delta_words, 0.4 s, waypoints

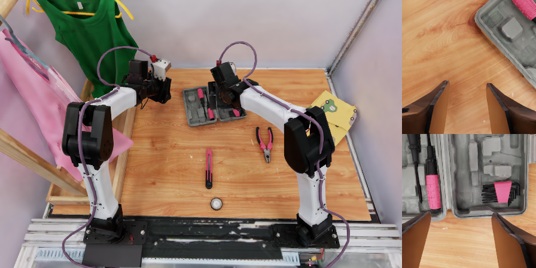R 75 748 579, -7 76 65, 99 -1 11, 69. L -161 760 641, 42 62 66, 85 -2 -53, 41. Camera 854, -2 86 51, 100 2 0

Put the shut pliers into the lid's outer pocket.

R right 44 up 9 near 26 tipaway 8 cw 2 tipleft 2 open 1 L left 2 up 11 away 1 tipaway 2 ccw 1 tipright 1 open 1
